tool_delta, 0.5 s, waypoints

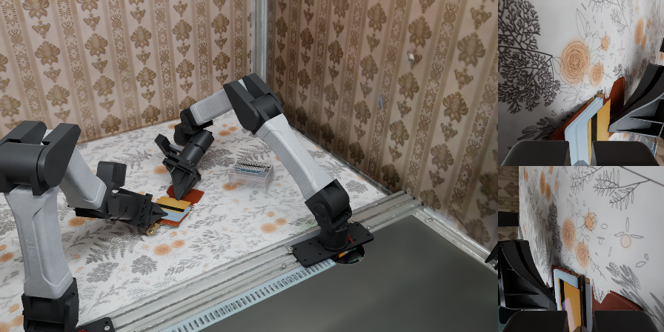R -181 745 986, -51 49 -71, 21 87 45, 0. L -211 740 908, 32 63 71, 26 -78 57, 0. Camera 762, 0 55 84, 100 0 0

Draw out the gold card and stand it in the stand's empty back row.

R501502496501500501499 L499492501503501500500
